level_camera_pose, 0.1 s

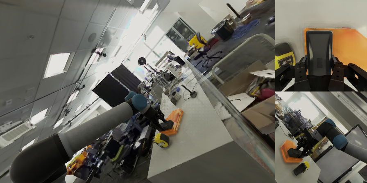R -112 324 708, 0 100 0, 72 0 69, 44. Camera 386, -8 7 99, 66 75 0
R472581427500600500572500569044

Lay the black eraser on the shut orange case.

R471582427499600500572500569010
